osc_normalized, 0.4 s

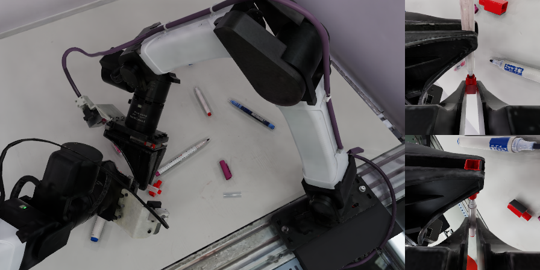R 190 -21 78, -48 62 -62, 36 -50 -79, 9. L 235 25 77, 39 -56 -73, -43 59 -68, 12. Camera -110 6 718, 45 -23 -86, -46 -89 0

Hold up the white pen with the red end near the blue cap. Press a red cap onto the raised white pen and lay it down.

[0.054, 0.034, -0.005, 0.032, -0.049, 0.002, 1.00, -0.099, -0.080, -0.005, -0.022, 0.029, 0.012, 1.00]
